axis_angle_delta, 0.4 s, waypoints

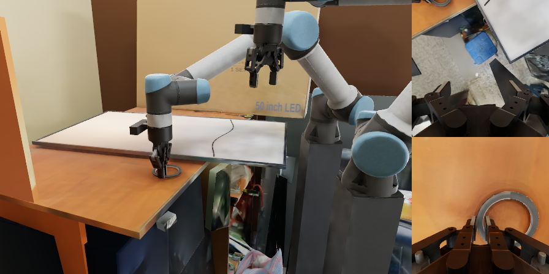R 635 209 25, 0 0 -100, -20 -98 0, 12. L 333 230 307, 3 0 -100, -68 -73 -2, 85. Camera 453 1097 430, 5 -95 -31, -100 -5 0

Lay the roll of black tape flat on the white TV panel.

right position: -0.6 -0.8 5.9; gripper: 0.0
left position: 0.0 0.0 0.0
